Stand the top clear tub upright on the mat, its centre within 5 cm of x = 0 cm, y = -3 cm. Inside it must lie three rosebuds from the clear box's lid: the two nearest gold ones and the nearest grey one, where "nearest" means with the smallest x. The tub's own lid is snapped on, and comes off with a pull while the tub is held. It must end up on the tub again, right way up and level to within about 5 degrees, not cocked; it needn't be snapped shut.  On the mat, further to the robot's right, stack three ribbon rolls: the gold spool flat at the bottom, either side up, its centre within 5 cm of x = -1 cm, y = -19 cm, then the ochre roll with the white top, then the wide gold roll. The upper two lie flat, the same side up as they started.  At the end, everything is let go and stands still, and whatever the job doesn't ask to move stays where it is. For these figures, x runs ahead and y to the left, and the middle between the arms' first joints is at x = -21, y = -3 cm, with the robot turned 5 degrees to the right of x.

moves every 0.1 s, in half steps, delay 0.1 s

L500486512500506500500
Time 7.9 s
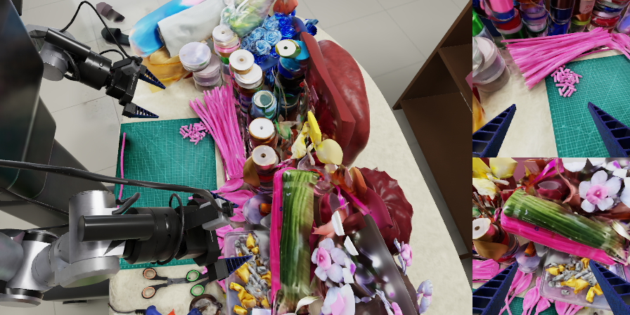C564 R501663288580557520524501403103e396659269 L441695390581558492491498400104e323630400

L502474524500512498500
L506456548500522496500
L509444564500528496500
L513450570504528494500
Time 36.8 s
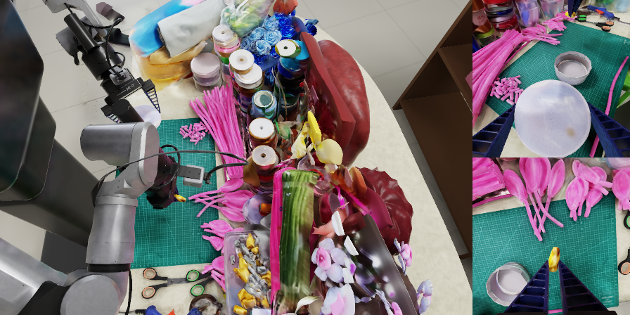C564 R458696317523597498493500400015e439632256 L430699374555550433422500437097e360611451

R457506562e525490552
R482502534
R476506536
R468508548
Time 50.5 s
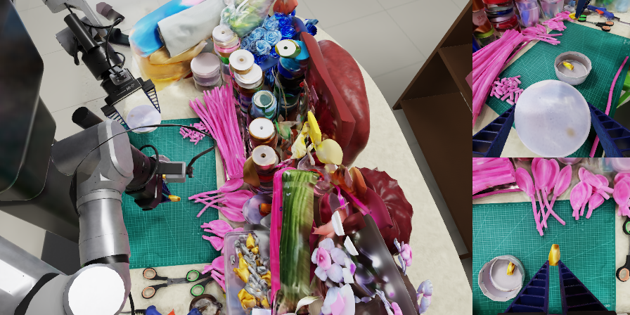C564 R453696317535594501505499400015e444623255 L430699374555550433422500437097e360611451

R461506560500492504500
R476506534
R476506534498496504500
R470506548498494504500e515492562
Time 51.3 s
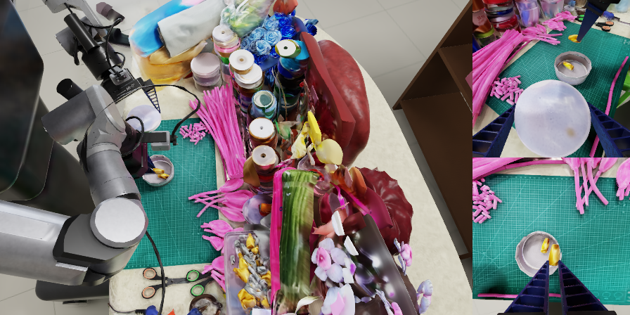C564 R441698337530595504513500401015e449624277 L430699374555550433422500437097e360611451

R470524542500494504500e501494552
R482532524e502492536
R496536510
R494536504
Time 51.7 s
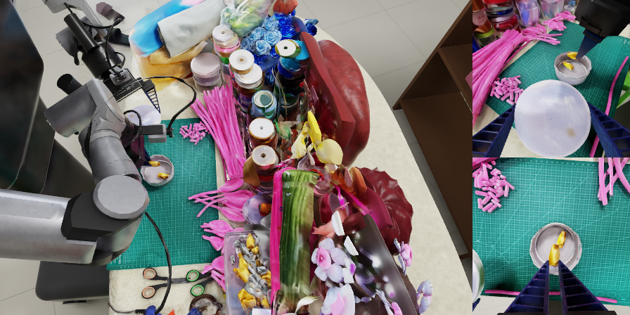C564 R436703344528596505517500401015e448624284 L430699374555550433422500437097e360611451

R494528502
R496524500
R496522500
R496518498
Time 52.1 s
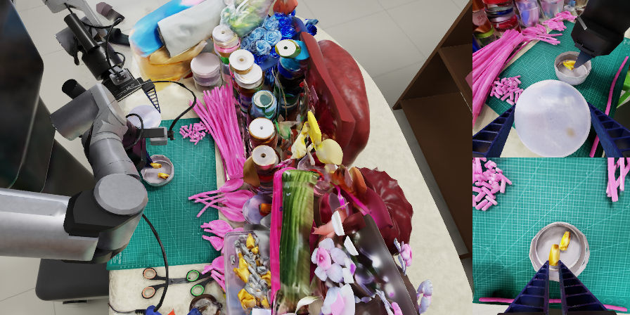C564 R436708345528596505516500401015e447626286 L430699374555550433422500437097e360611451

R498516498e500498504
R498516498e500500504
R500516498
R498514498
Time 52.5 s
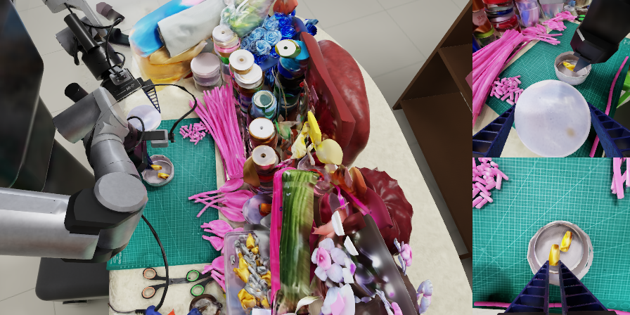C564 R435711345527596505516500401015e447627286 L430699374555550433422500437097e360611451

R496510496498500502514
R498506498500500500509
R498504500
R496504498
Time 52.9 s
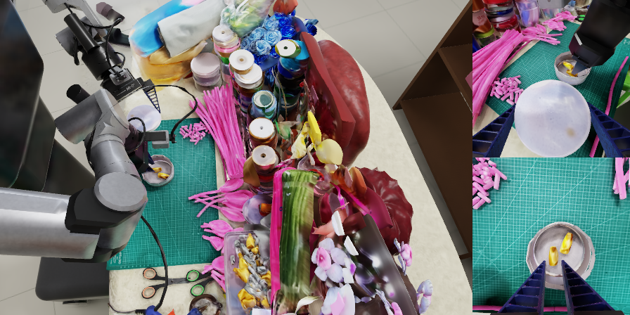C564 R436712345528596505516500401024e446627286 L430699374555550433422500437097e360611451

R496502498
R496502498
hold
hold
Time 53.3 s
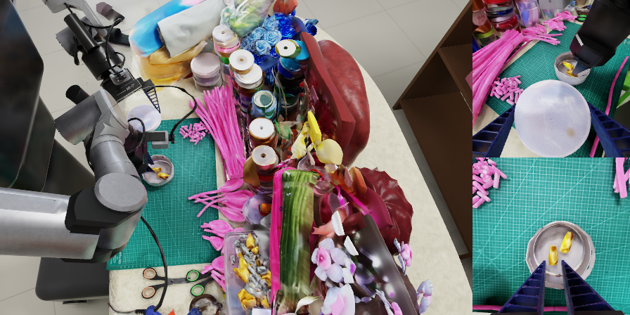C564 R435713345528596505516500401024e446627286 L430699374555550433422500437097e360611451

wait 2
R500482500
R500462500
R516434490
R526416478500502500500
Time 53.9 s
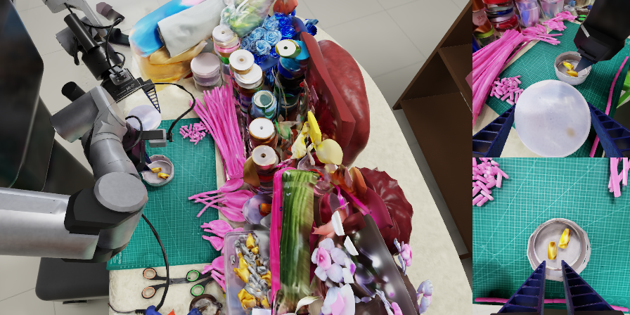C564 R435708344527596504516500401024e447625285 L430699374555550433422500437097e360611451

R540440464500506500500
R546470456502506498500
R547486448500506500500
R544488450500506500504
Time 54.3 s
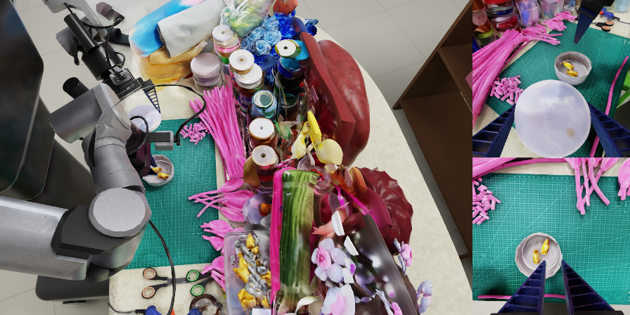C564 R443698336527596503513499401024e451618276 L430699374555550433422500437097e360611451

R547490448500506500500
R545492448502506502500
R547492448502508500500
R547492446500508500500
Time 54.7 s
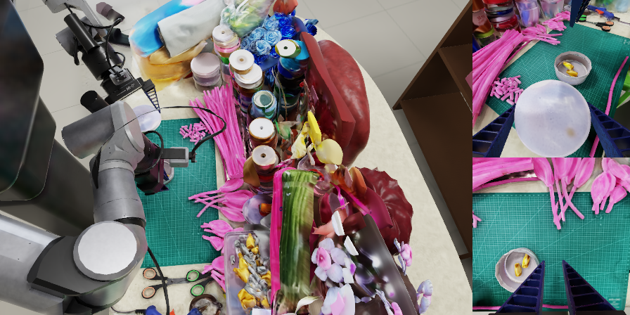C564 R452697325527596502508500400027e451613263 L430699374555550433422500437097e360611451

R547492448500506500500
R549490448500506500505
R549492446500508500505
R549492446500508500500
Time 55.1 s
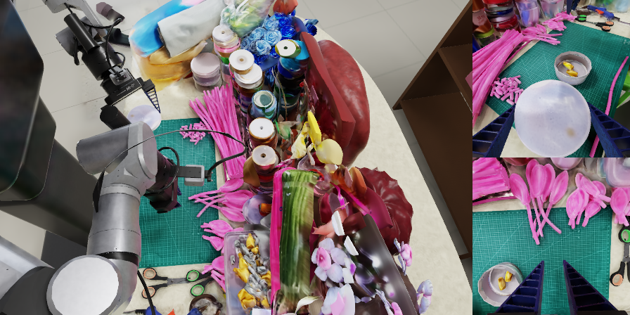C564 R462695313527596501504500400030e449608251 L430699374555550433422500437097e360611451

R547492444500508500500
R549490446500508500500e478490456
R549492446500508500500e478492460
R549492446502508500500
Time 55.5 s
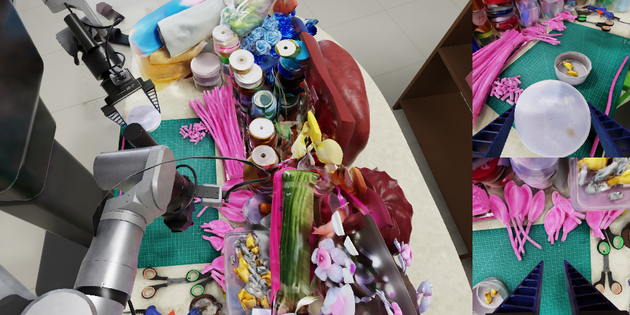C564 R471694302526597499500499400031e446605242 L430699374555550433422500437097e360611451

R551492444502508500500
R551492444500508500500
R546492450500506500506
R540492458500506498506
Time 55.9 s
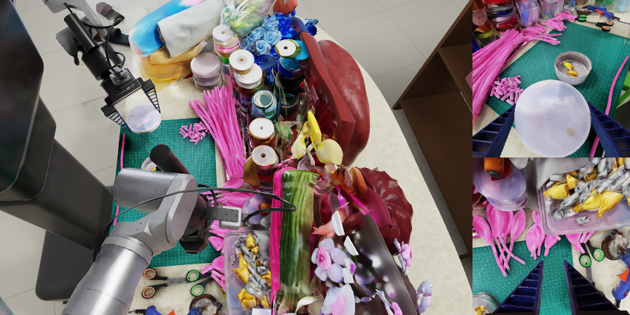C564 R480693291525597499495500400032e442601236 L430699374555550433422500437097e360611451

R532494464500506498500
R524494472
R520494478500504500500
R514496488e496508496
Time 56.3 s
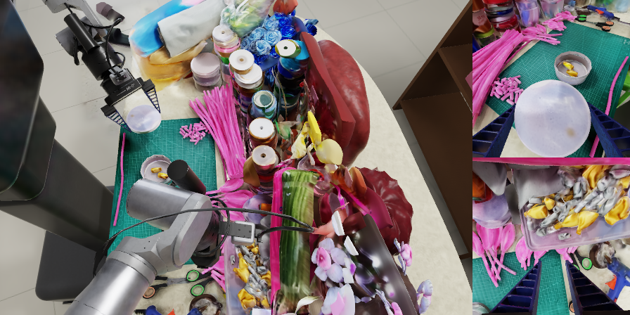C564 R486692284526597498493500400036e440600234 L430699374555550433422500437097e360611451

R512496492e496508496
R510498490
R512496490
R512496488500502500500
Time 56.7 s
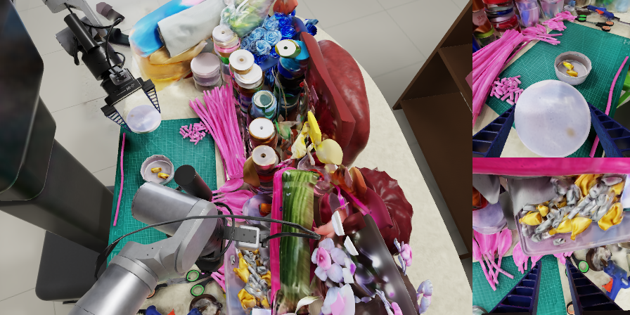C564 R488691282526597497492499400036e440600233 L430699374555550433422500437097e360611451

R512496490
R512496490
R510496492502502500500
R508496496
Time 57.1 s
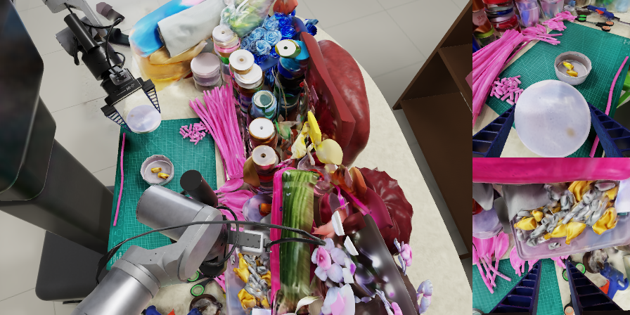C564 R490691280525597497491499400036e440600233 L430699374555550433422500437097e360611451

R504496498
hold
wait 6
R504514500500500500494
R508530500500500500494
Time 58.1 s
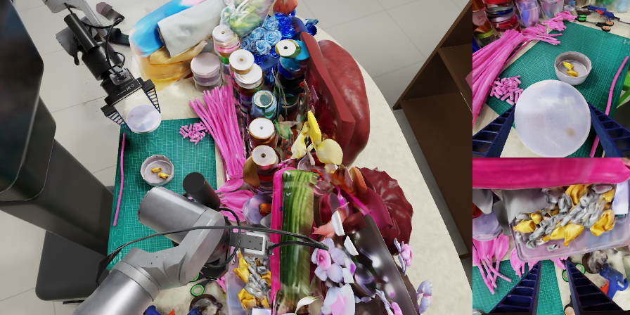C564 R491691279526597498490500400035e439600233 L430699374555550433422500437097e360611451

R508534498498500500492
R504532496498500500495
R504528498
R504530498
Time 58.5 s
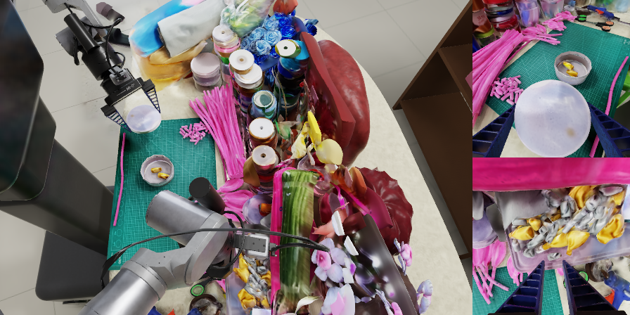C564 R493697279526596498490500400027e440603234 L430699374555550433422500437097e360611451

R502518498500500500494
R498508498500500502494
R498502498500500500488
R500502498498502500488
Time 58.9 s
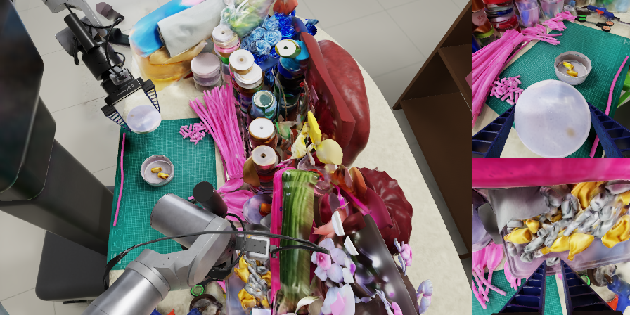C564 R493699279526597498490500400022e440605235 L430699374555550433422500437097e360611451

R498502500498500500489
R498502500500500500494
R500502500500500500494
R496484500500500500494
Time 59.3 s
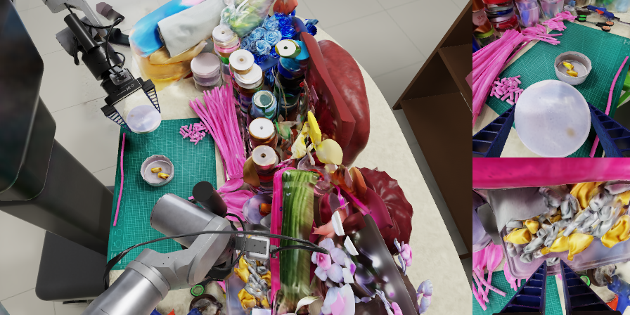C564 R493700279526597497490500401021e440605235 L430699374555550433422500437097e360611451

R494466500500500500504
R496454504
R500452508
R502470506
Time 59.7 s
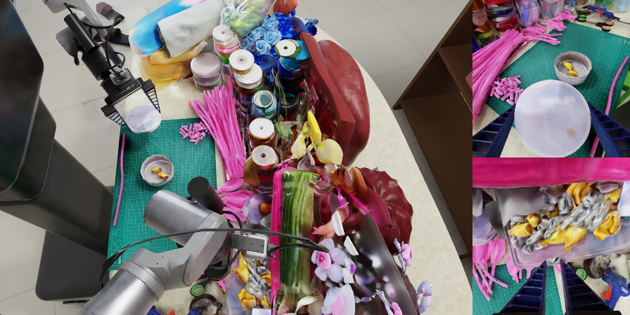C564 R491694279525597497490500400021e440602233 L430699374555550433422500437097e360611451

R504488504
R502496502
R502496502
R502496502
hold
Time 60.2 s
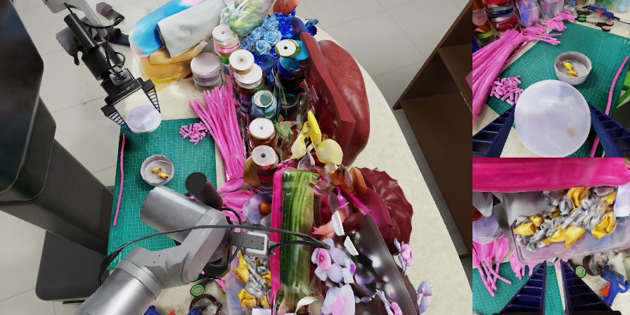C564 R492691280526597497490500400021e440600233 L430699374555550433422500437097e360611451

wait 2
R486502518500492500500
R474504536500486502500
R462508550500480502500
R457510556498476502500
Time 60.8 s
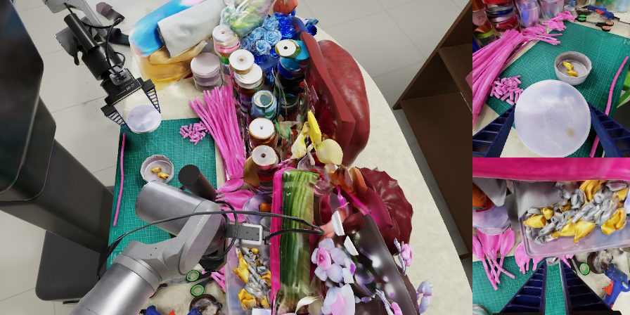C564 R488691284526597499497500400021e440601234 L430699374555550433422500437097e360611451

R453510560498476502500
R472506536500486500500
R470506534500484502500
R464508546498480502500
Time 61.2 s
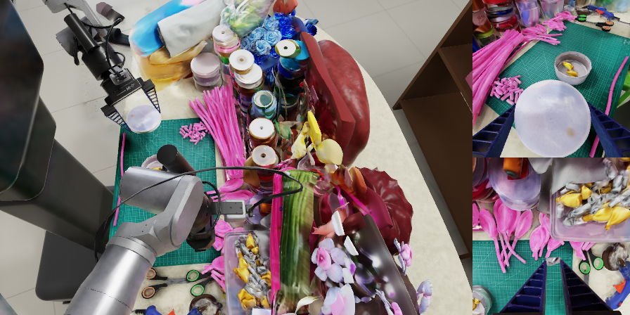C564 R481692294525597502510500401021e443603237 L430699374555550433422500437097e360611451

R453510562500476502500e512528526
R468506540500482500500e506524516
R468508540500484502500
R462508550498480502500
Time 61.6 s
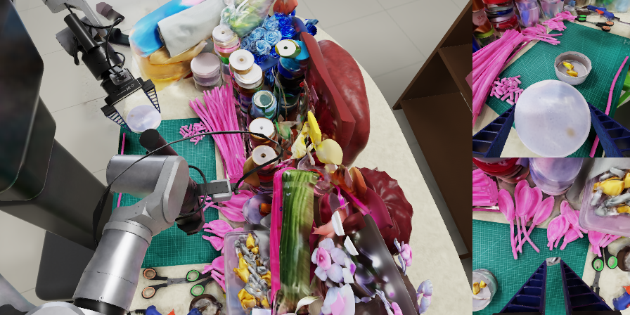C564 R474694304524597505524499403021e445607241 L430699374555550433422500437097e360611451

R453508560500474502500
R470506538500482500500
R470508538500484500500
R462508550498480502500
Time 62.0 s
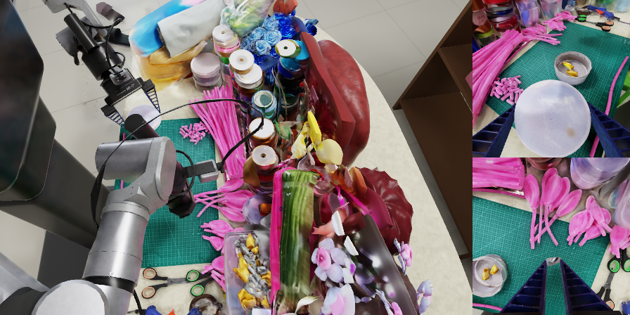C564 R467695314522597508537499407021e447610248 L430699374555550433422500437097e360611451

R451508560498476502500
R470506538500482500500e504524530
R470508538500482502500e502526528
R462510550500480502500
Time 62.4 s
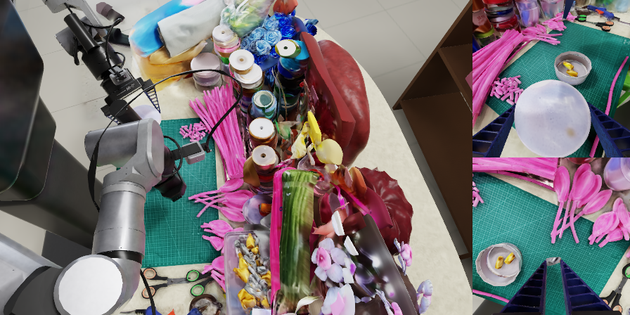C564 R460696323521597511549499413021e449613254 L430699374555550433422500437097e360611451

R453508560500478502500
R470506536498484502500
R472508538498482500500
R464512548498478500500
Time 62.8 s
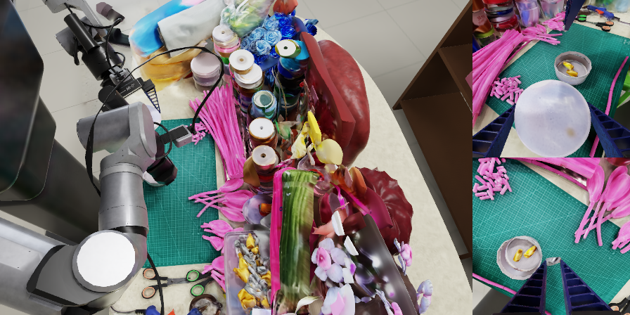C564 R452697333517598513561500421021e450617264 L430699374555550433422500437097e360611451

R453514558500474502500
R476510532498486500500
R480524526498488500500e492524528
R478538532500484500500e486532530
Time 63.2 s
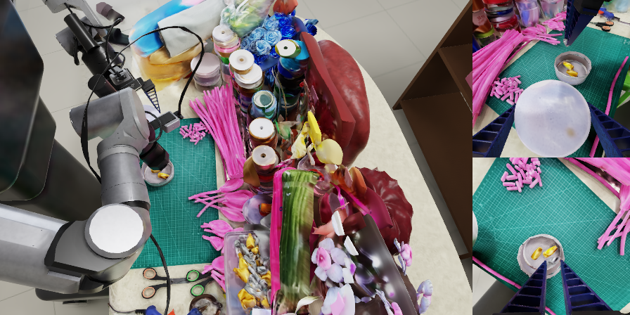C564 R445699343515598515572500430021e451620273 L430699374555550433422500437097e360611451

R476532520500490504500
R488534506
R494540504
R490540504
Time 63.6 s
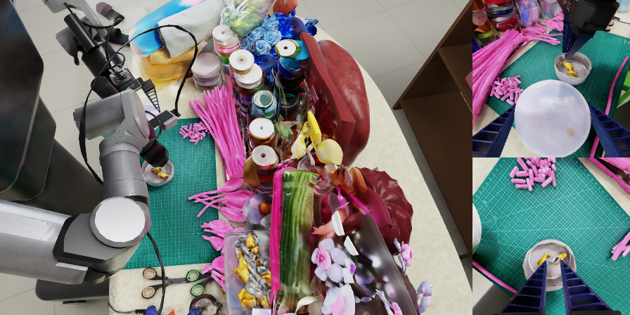C564 R443706346514598516575500434021e449624276 L430699374555550433422500437097e360611451

R494530504
R494526500
R496522498
R496520498
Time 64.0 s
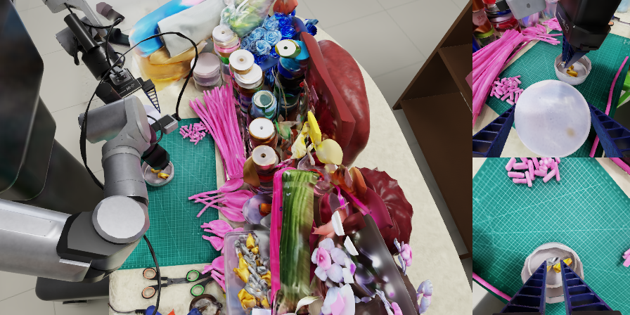C564 R442711347514598516575500434021e447627277 L430699374555550433422500437097e360611451

R496518500
R496518500
R496516500
R496516498
